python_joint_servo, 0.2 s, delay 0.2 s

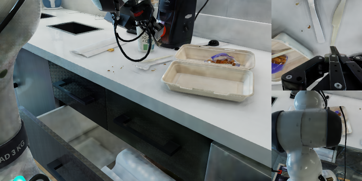R joints 24 11 -15 -134 -62 167 85, 592 114 68, 50 -15 -85, 29 96 0, 0. Camera -73 -385 309, 66 60 -46, 67 -74 0
arm.servo_j([0.424, 0.199, -0.262, -2.334, -1.076, 2.916, 1.478])
arm.gripper.move(0.000)

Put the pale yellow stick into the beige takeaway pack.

arm.servo_j([0.437, 0.259, -0.277, -2.294, -1.166, 2.938, 1.582])
arm.gripper.move(0.025)
